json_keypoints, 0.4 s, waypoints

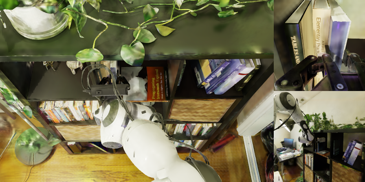R 661 184 528, 98 -2 -21, -2 -100 0, 26. Camera 76 118 1518, 45 -2 -89, -5 -100 0
{"arm": {"points": [543.6, 186.0, 552.9, 661.2, 206.9, 527.4, 660.5, 161.2, 527.6]}}

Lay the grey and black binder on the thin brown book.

{"arm": {"points": [499.4, 179.3, 659.9, 594.4, 183.5, 586.0, 592.3, 163.4, 585.0]}}
